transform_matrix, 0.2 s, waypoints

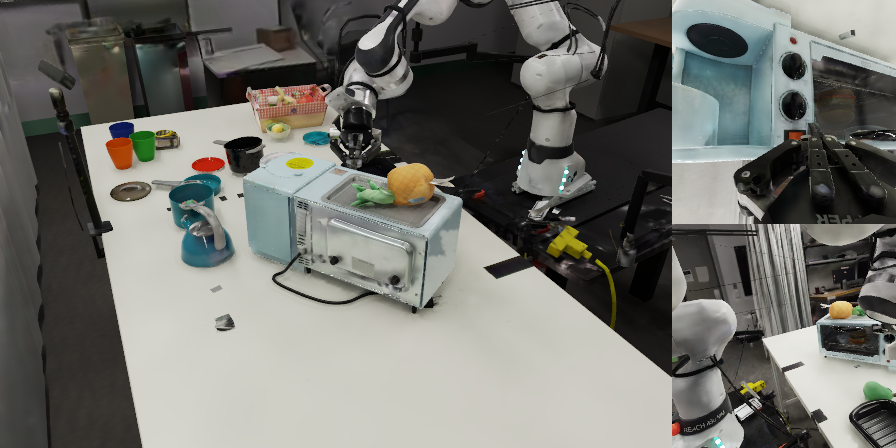R 599 -93 181, 56 67 -49, -77 64 0, 0. Camera 1343 932 811, -48 -71 -52, -83 56 0
matrix: -0.318 -0.767 0.558 0.599 -0.376 0.642 0.668 -0.093 -0.871 0.003 -0.492 0.181; gripper: 0.000

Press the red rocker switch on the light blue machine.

matrix: -0.323 -0.756 0.570 0.603 -0.379 0.655 0.654 -0.096 -0.867 -0.004 -0.498 0.179
